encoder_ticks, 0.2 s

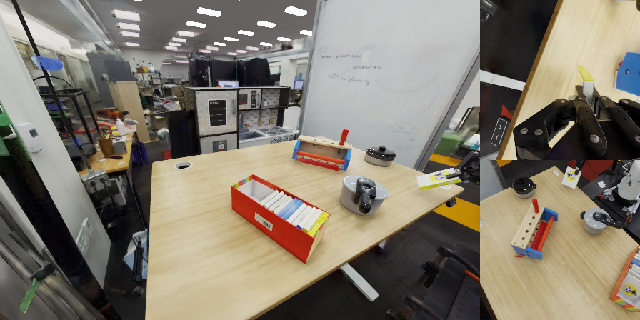R joints -28 -26 -34 -166 46 141 -31, 281 -240 106, 62 25 -74, 68 29 67, 13. Camera 241 647 406, 77 -46 -45, -50 -86 2
1734,1747,1657,162,2576,3649,1690,13

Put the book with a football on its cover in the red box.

1739,1747,1652,167,2584,3640,1690,0
